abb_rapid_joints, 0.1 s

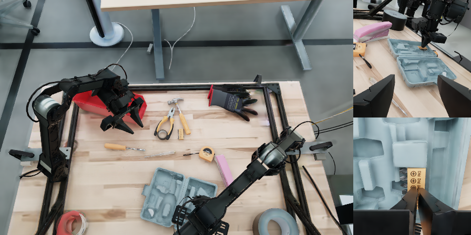R joints 33 140 121 -67 0 149, -262 -43 32, -4 5 -100, -45 -89 -3, 0. L joints 46 116 76 -85 73 107, 94 138 158, -79 -57 -23, -61 72 32, 47. Camera -323 53 1052, 44 -7 -89, -14 -99 1
T_ROB_R: MoveAbsJ [32.8,140.3,121.0,-67.3,0.2,149.3], vmax, fine, tool0;
T_ROB_R: g_MoveTo 0.0;
T_ROB_L: MoveAbsJ [46.3,115.7,75.8,-85.0,73.0,107.0], vmax, fine, tool0;
T_ROB_L: g_MoveTo 46.6;

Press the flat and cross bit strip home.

T_ROB_R: MoveAbsJ [32.7,138.7,120.3,-67.1,0.1,149.2], vmax, fine, tool0;
T_ROB_L: g_MoveTo 47.2;
